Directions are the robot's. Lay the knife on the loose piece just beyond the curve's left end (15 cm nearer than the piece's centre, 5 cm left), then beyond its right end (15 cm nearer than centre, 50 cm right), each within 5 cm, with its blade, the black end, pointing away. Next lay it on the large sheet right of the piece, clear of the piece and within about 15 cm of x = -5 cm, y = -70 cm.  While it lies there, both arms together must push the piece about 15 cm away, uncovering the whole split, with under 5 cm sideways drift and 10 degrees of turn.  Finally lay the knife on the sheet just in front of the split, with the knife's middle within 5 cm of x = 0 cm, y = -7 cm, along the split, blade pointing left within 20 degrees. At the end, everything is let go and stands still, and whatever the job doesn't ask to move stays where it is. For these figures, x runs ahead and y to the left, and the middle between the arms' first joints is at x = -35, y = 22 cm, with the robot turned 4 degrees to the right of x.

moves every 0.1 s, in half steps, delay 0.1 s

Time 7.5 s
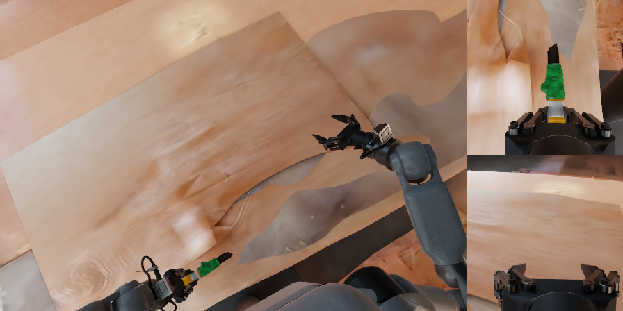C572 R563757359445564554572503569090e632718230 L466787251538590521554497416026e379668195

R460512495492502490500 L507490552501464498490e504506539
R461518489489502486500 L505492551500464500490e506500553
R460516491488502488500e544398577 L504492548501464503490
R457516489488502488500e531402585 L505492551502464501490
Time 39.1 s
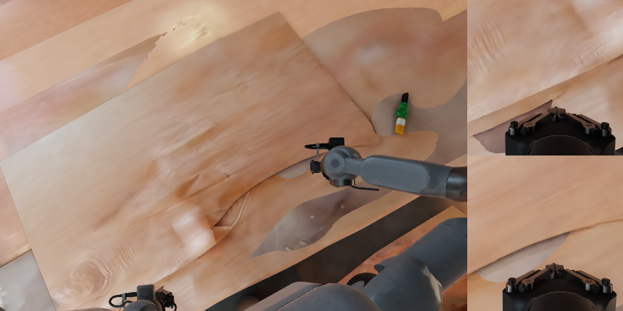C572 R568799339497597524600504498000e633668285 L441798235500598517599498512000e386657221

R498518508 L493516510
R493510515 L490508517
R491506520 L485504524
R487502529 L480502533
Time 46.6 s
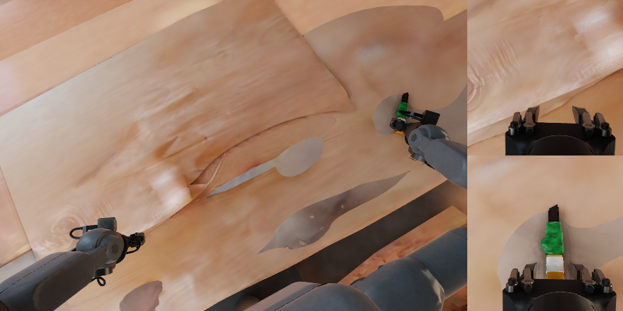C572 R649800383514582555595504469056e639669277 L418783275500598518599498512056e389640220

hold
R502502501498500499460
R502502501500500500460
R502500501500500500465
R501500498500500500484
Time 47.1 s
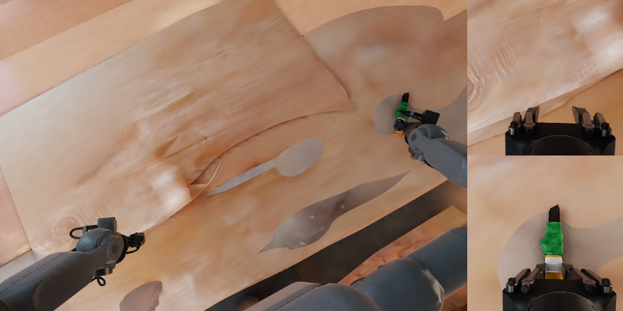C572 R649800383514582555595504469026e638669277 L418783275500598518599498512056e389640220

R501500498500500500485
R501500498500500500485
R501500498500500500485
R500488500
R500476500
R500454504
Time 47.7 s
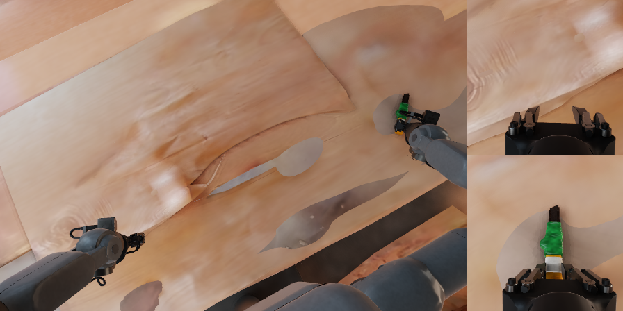C572 R650799382515583554595503469026e639669275 L418783275500598518599498512056e389640220

R499440506
R498458508
R499482506
R499496502
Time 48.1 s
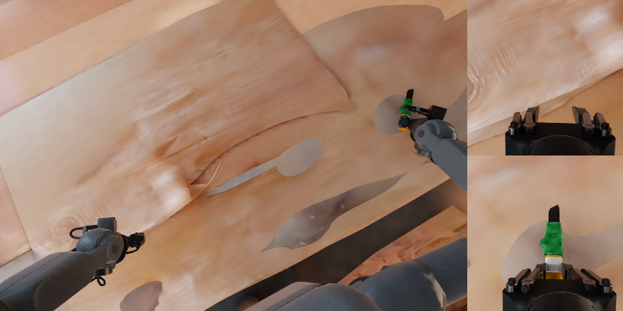C572 R650792383514583554595504469026e642669269 L418783275500598518599498512056e389640220

R499496502
R500496504
R500496504
R498498504
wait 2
R472494489500486500490
R445488477500472500490
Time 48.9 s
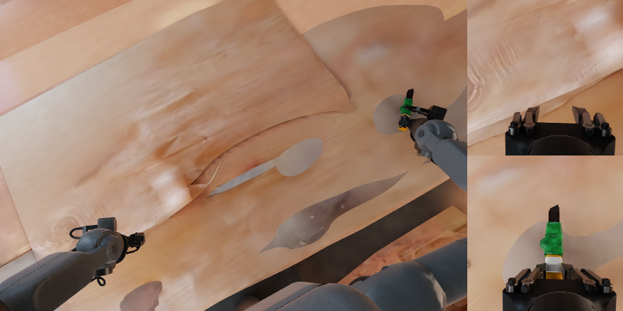C572 R649791383514582555596504471026e643670267 L418783275500598518599498512056e389640220

R448492474499476502490
R452494471499474502490
R440494468499466502490
R460498473499478502490
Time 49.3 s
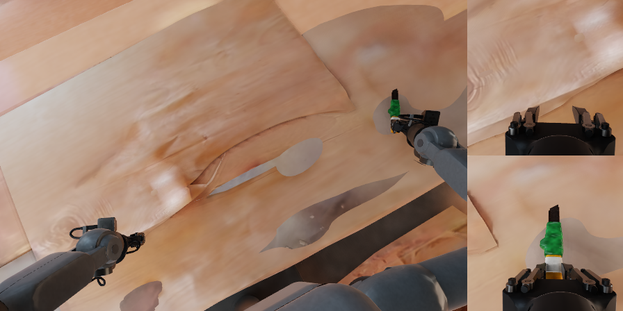C572 R637789378502582557600504491026e645669261 L418783275500598518599498512056e389640220

R463500474497478501490
R447498471498466499490
R436498466500460500490
R442500464500462500490
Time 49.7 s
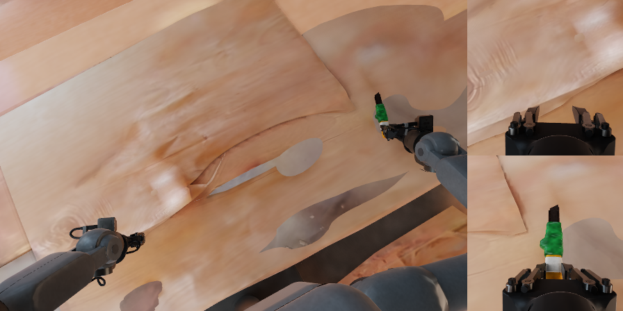C572 R626788373489582556599504513026e646668257 L418783275500598518599498512056e389640220

R445500466497462501490
R444500470497462501490
R447500471500462500490
R445500470500460500490
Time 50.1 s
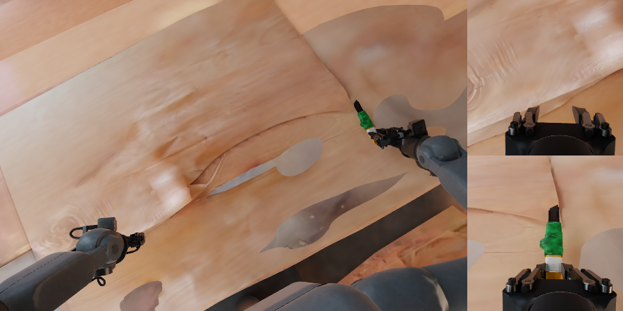C572 R613787366474583550591504541026e647667255 L418783275500598518599498512056e389640220

R446500469498460499490
R446500473500462500490
R446500475500462500490
R448504474498460499490
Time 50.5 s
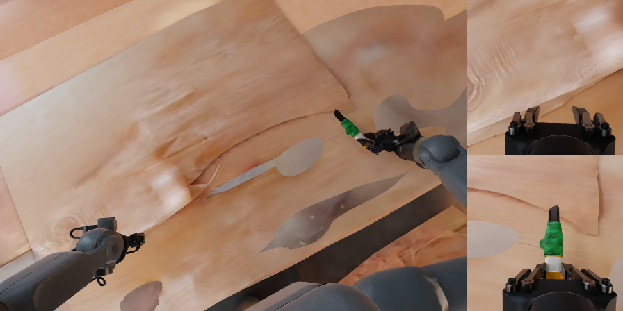C572 R602787359461582541576504565026e646666256 L418783275500598518599498512056e389640220

R447502476498460499490
R447502476500462500490
R444502474500460500490
R446504473498460499490
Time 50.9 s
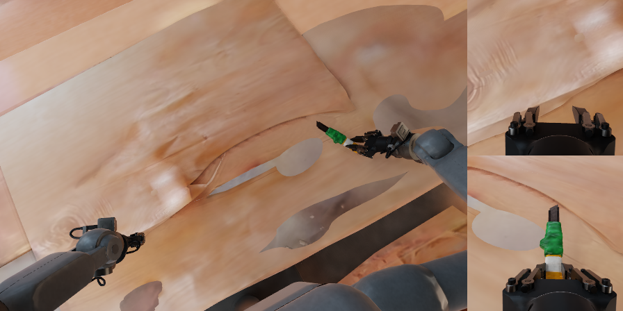C572 R591787353451583528555504584026e645666260 L418783275500598518599498512056e389640220

R446502475498460499490
R444502474500460500490
R442502473500460500490
R442504473500460500490
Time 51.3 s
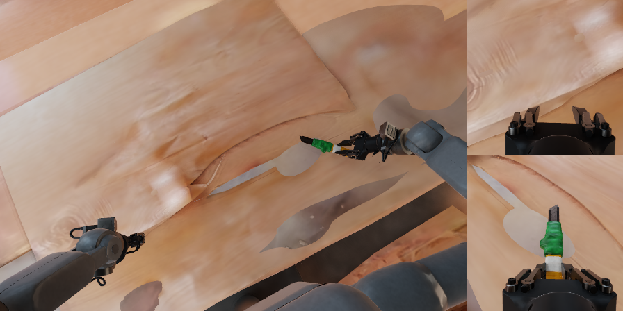C572 R581787346445583513529504596026e643667266 L418783275500598518599498512056e389640220

R439504474499460502490
R437504473497460501490
R438506472498460499490
R434504472500460500490
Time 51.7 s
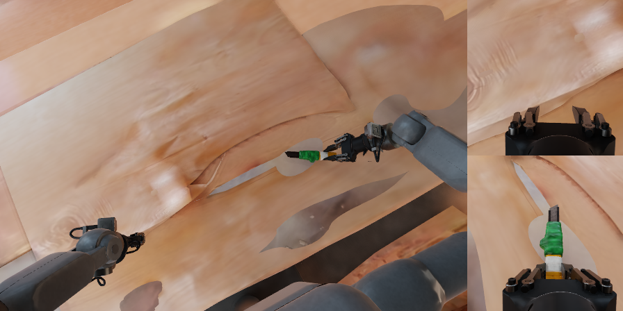C572 R571788340444583497501504600026e640669274 L418783275500598518599498512056e389640220

R432504471500458500490
R429504472500458500490
R426506470500460500490
R427508468500462500490
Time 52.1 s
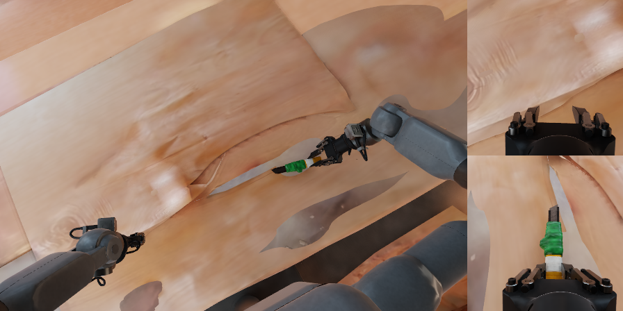C572 R559789333447583481472504596026e634671283 L418783275500598518599498512056e389640220

R446506478500474500490
R446510475499484502490
R446516473498488499490
R446518469498490499490
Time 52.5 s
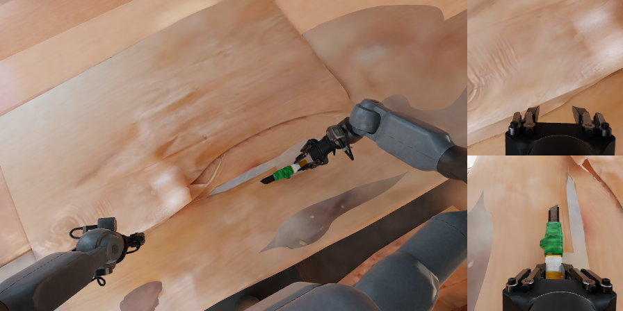C572 R549790329451583474457503590026e629672290 L418783275500598518599498512056e389640220

R457514474498492499490
R472520478
R478522485
R484522486
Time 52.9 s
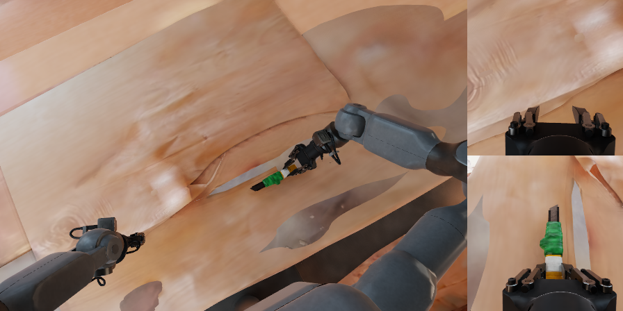C572 R541793326452583471453504588026e626673294 L418783275500598518599498512056e389640220

R488520488
R492516490
R497514492
R498516495
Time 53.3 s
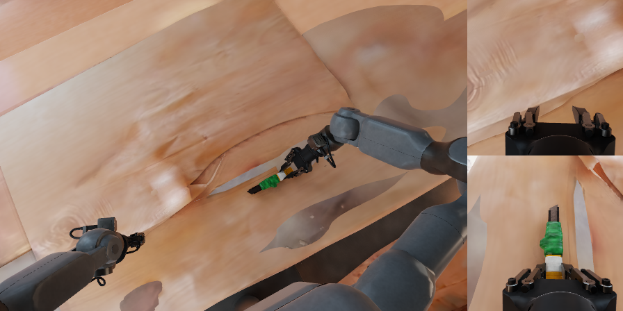C572 R539796324452583471453504588026e624674296 L418783275500598518599498512056e389640220

R499518497
R500516496
R500512496
R502508496499500502531
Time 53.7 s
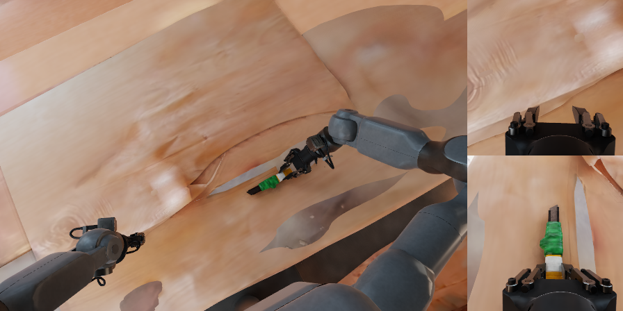C572 R539799324452583471453504588026e623675297 L418783275500598518599498512056e389640220

R501504498499500502531
R503504497498502499526
R502504496498500499508
R502504496
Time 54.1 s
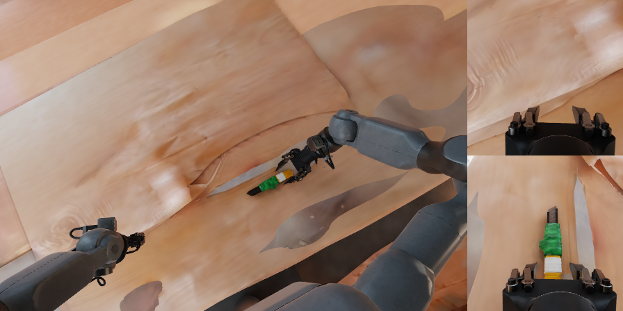C572 R538799324452583471453504588055e623675297 L418783275500598518599498512056e389640220

R502502496
hold
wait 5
R502476501
R505452503
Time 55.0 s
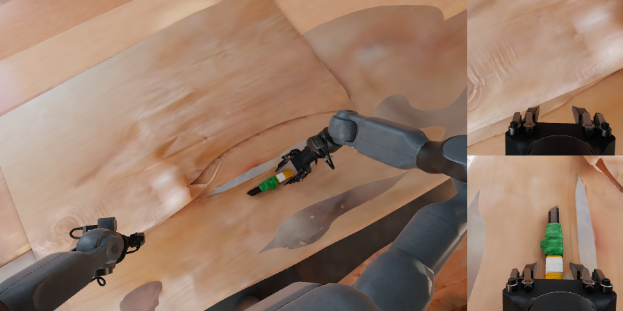C572 R539799323452583470453505588056e623675297 L418783275500598518599498512056e389640220

R511416514502502501534
R517396521504502502534
R524384529505502503525
R530386529504502502507
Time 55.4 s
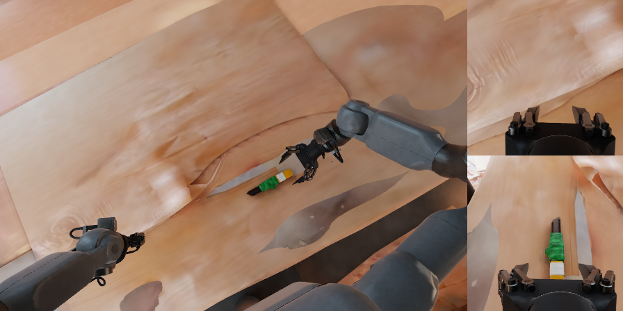C572 R542783324453583469453506588086e629671291 L418783275500598518599498512056e389640220

R517428525
R503472517
R499496502
hold
